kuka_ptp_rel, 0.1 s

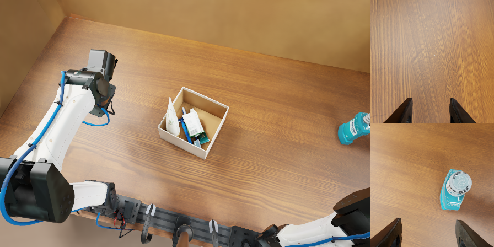R joints -41 107 104 -64 -30 -50, 378 -477 230, 59 14 -80, 24 -97 1, 47. L joints 7 78 63 -57 -24 -73, 281 351 169, 23 43 -87, 97 -13 19, 34. Camera -19 -14 832, 40 11 -91, 25 -97 0

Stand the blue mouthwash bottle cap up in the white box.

R: PTP_REL {A1 -0.36, A2 1.08, A3 1.46, A4 -0.73, A5 -0.10, A6 -0.49}
R: GRIP(48.3)
L: GRIP(34.8)
